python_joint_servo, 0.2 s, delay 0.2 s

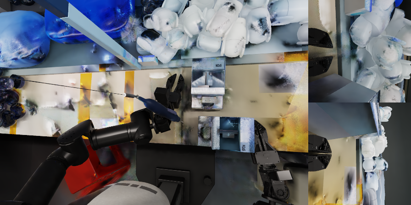R joints 40 -32 -1 -77 -41 -43 24, 281 -417 27, 96 17 -22, 16 -98 -7, 0. L joints -39 12 -89 -78 67 -10 59, 489 -97 31, 85 -17 -50, -14 -99 10, 18. Camera 309 -210 849, 7 27 -96, 2 -96 -27
right.servo_j([0.694, -0.551, -0.011, -1.336, -0.718, -0.743, 0.414])
right.gripper.move(0.000)
left.servo_j([-0.679, 0.204, -1.549, -1.365, 1.176, -0.180, 1.026])
left.gripper.move(0.018)

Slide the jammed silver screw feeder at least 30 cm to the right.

left.servo_j([-0.650, 0.384, -1.521, -1.533, 1.150, -0.173, 1.026])
